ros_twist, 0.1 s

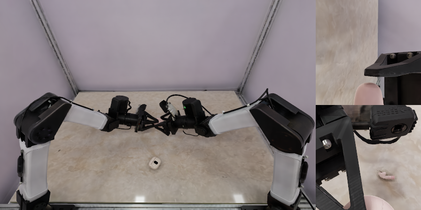R 353 -12 115, 36 84 -40, 90 -43 -11, 63. L 352 12 112, 9 -95 -29, 1 -29 96, 20. Camera -153 -16 674, 75 2 -67, 1 -100 -2

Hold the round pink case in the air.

right_twist: {linear: {x: -0.002, y: -0.027, z: 0.021}, angular: {x: -0.02, y: -0.06, z: 0.00}}
right_gripper: {position: 0.063}
left_twist: {linear: {x: 0.000, y: 0.004, z: -0.003}, angular: {x: 0.00, y: 0.00, z: 0.00}}
left_gripper: {position: 0.000}
